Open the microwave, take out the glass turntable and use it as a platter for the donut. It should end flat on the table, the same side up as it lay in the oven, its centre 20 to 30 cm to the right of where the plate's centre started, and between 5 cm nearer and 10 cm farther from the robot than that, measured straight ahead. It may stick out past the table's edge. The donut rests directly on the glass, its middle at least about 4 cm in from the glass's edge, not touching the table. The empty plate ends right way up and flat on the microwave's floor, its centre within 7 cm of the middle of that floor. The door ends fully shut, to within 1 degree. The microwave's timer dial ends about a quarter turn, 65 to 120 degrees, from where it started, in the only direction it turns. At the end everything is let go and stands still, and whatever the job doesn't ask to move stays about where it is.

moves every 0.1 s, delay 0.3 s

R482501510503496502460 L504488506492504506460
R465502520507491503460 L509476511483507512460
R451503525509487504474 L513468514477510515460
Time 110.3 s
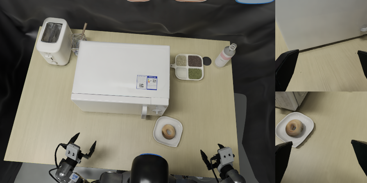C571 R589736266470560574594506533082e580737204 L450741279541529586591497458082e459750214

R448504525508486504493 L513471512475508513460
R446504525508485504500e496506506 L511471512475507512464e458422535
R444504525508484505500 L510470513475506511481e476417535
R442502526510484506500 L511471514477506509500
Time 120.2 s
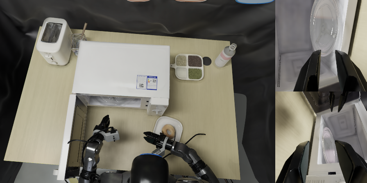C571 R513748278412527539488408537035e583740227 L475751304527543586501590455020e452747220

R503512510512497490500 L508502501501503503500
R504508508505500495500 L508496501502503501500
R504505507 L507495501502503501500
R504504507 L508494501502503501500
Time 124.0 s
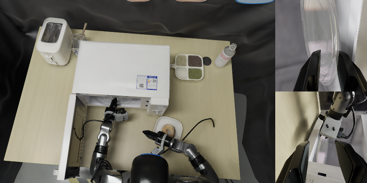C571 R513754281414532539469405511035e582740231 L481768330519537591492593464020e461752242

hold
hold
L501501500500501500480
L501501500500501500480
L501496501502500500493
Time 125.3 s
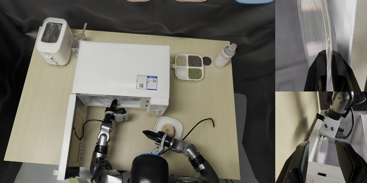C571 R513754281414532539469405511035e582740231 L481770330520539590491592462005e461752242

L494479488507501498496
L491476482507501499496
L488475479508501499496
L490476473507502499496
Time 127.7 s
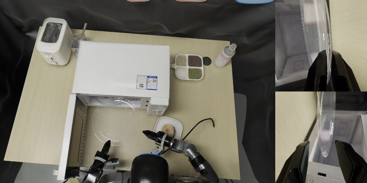C571 R513754281414532539469405511035e582740231 L476762275533533588487594470005e457729192

hold
hold
R494501504
R487502507501500500500
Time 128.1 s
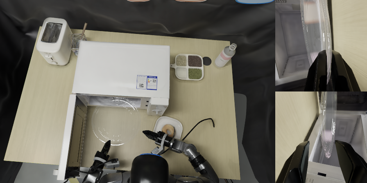C571 R513754281414532539469405511035e582740232 L476761275533531589489595471005e457729192

R483506509501500499500
R484509509501500498500
R484509510
R484509510501500498500
R490507506
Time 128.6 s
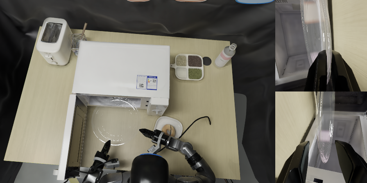C571 R508753283413531539470405509035e579742234 L476760275533531589489595471005e457729192

R496506502
R500504500500500499464
R500503500500500499464
R499502500500500500479
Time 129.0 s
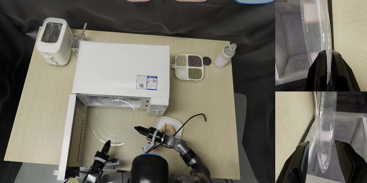C571 R503755286414531540469405507035e575744238 L476760275533531589489595471005e457729192

R499500499500500501494
R499500499500500501494
R499499499500500500494
L500500500500500500522
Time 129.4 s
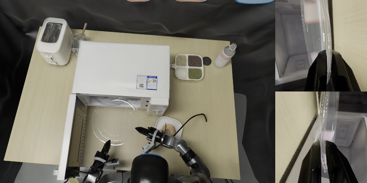C571 R503756286414532540468405508006e575744238 L476760275533531589489595471005e457729192

L500500499500500500522
R499497500 L499504498498500501514
R499494501502500503494 L498505498497500501500
R499494501502500503495 L498505498497500502500
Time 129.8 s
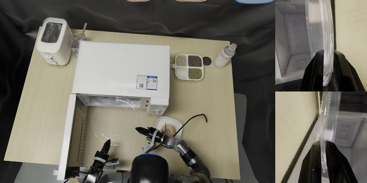C571 R503757286415534540467406509006e575744238 L476759275534528590490596474018e457729192

R499494501 L498505498497500502500
R499495502 L499504498
R499495502 L493498483
R499496501 L487491468
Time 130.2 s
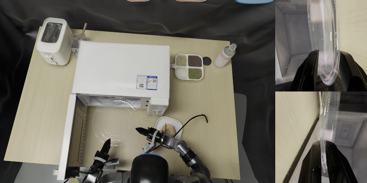C571 R503758286415534540467406509006e575744237 L476759275534529590490596473026e457728192

R499497501 L491490475
R499497501 L497492492
R499498500 L501496501
hold
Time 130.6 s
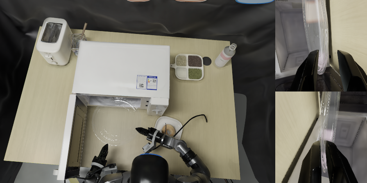C571 R503757286415533540468406508006e575744237 L473759268533532589488595470026e458723189

hold
hold
hold
R514504484498497499494
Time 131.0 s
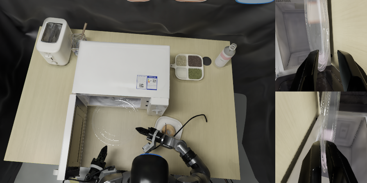C571 R503757286414532540468406508006e576744237 L473758267533531589488595471026e458720188

R529508467496494499494
R542509457496493499494
R545505458496494500494
R548498465499498502494
R551497470
R555499473501505500494
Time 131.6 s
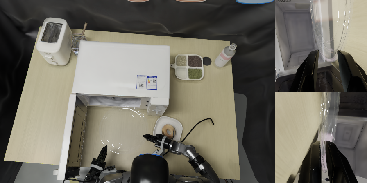C571 R515760275413536534465407510006e583738230 L473757267533531589489595472026e458720188

R558501474500508499494
R560502477500513499494
R561501481501515499494
R558502484501518498494e498475475
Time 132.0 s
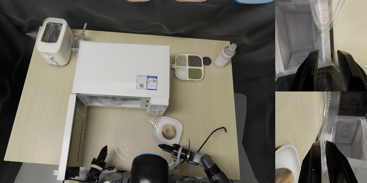C571 R533758264413534536468406511006e591726218 L473757267533531589489595472026e458720188

R556503484501519497494e496480477
R550503485500521496494
R547503486499521496494
R544504487499522496494
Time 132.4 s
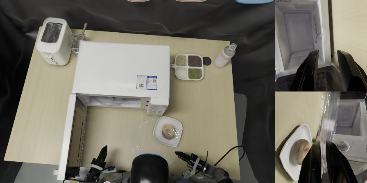C571 R552758257421532552473405517006e593715209 L473757267533531589489595472026e458720188

R543503488499524498494
R544505490498524498494
R544508490497524497494
R546511493496524497494
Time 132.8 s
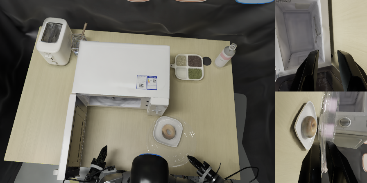C571 R566758254437532571477405522006e591711202 L473757267533531589489595472026e458720188

R547512494496524498494
R549515497494524498494
R550518498493524498494
R550521500492524498494
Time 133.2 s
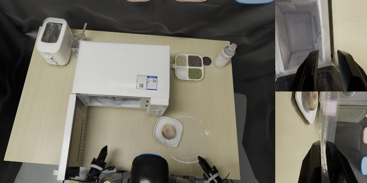C571 R579759254459530586485405526006e588712197 L473757267533531589489595472026e458720188

R552522501492524498494
R551522500492523498494
R550523499492523498494
R536524494489516498494
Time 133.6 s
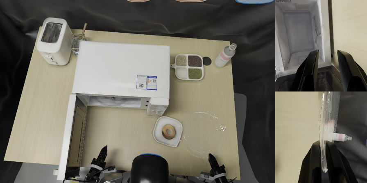C571 R593763258484532594493405531006e587717198 L473757267533531589489595472026e458720188

R524524491487509498494
R513524489485503498494
R509524489485502499494
R509517488488501498494
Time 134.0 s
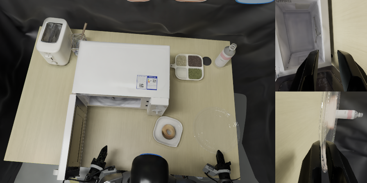C571 R606769262505536593501407536006e587723201 L473757267533531589489595472026e458720188

R509510488491501497494
R509508487492501497533
R508508487492501497533
R508509486491501497524
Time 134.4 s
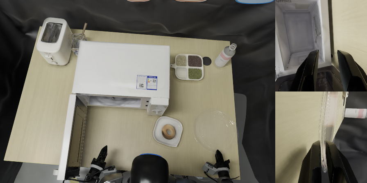C571 R606774263505543590502410543006e587724202 L473757267533531589489595472026e458720188

R508510485491500497506
R507508488493500498500
R504506492495500499500
R500504495497499499500
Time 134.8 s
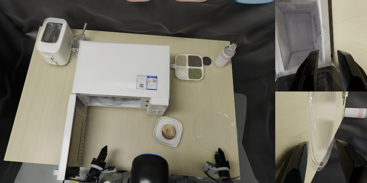C571 R607774263506544590502410543038e588724202 L473757267533531589489595472026e458720188

R499504496
R499503497
R500502498
R500502498
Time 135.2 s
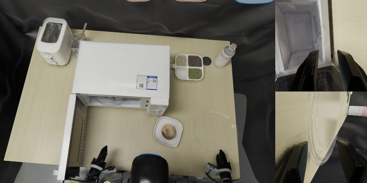C571 R609775262507546588501411546039e588724202 L473757267533531589489595472026e458720188

R500502499
hold
hold
hold
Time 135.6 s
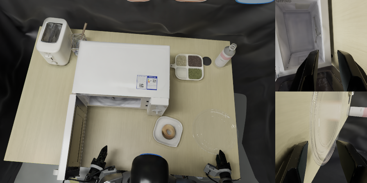C571 R608775261507547588500412547039e588723202 L473757267533531589489595472026e458720188

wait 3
R498496487 L508504509496506502494
R497493474500500501500 L517509518492512504494
R492480486501500513540 L523511523490516505500
R489468508503499524540 L522513521489515506500
